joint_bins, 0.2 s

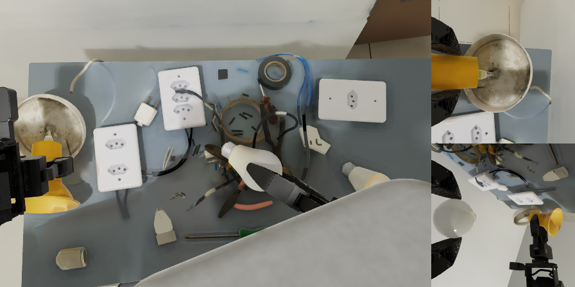R joints 0 -67 71 -133 85 30 0, 289 -49 200, 68 69 -26, -7 41 91, 58. L joints -45 72 -78 -113 107 27 43, 379 297 60, 36 -3 -93, -8 -100 0, 51. Camera 145 34 908, 26 -4 -96, -14 -99 0

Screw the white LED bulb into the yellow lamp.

128 128 128 128 128 128 128 47 119 140 136 109 152 131 141 28
